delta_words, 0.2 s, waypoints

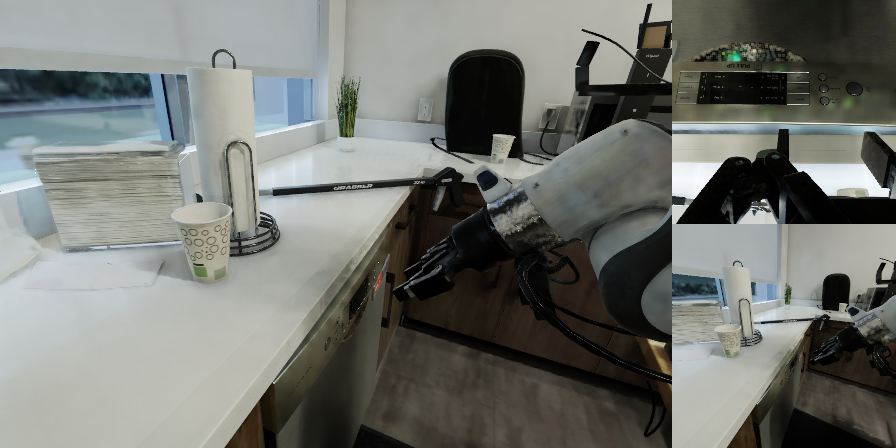R 119 290 434, -61 73 32, -46 1 -89, 54. Camera 309, 1 40 92, 100 -3 0

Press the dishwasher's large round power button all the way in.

R left 49 down 57 near 15 tipleft 1 close 41
